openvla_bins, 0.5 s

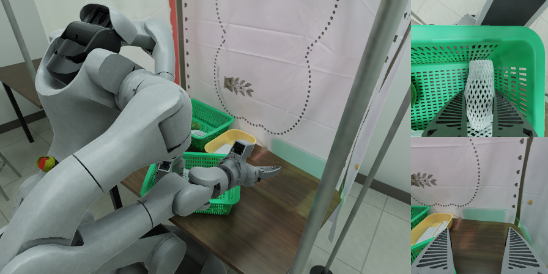R 184 82 874, 59 -10 80, 77 37 -52, 119. L -147 210 1024, -14 80 58, -98 -21 5, 62. Camera 782, 0 -83 -56

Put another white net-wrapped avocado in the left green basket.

128 128 128 128 128 128 253 129 117 121 127 128 128 123
